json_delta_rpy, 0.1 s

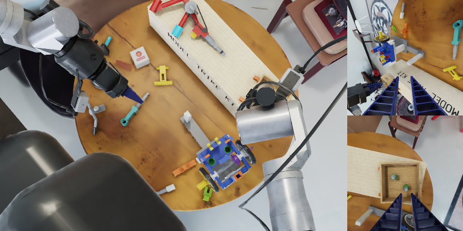R 479 -48 214, 39 10 -91, 23 -97 0, 19. L 247 188 218, 15 -71 -69, 7 70 -71, 25. Camera 166 -33 1312, 11 12 -99, 74 -67 0

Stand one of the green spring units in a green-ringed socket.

{"right": {"position": {"x": 1.4, "y": 1.4, "z": -2.4}}, "left": {"grip": 0.23}}
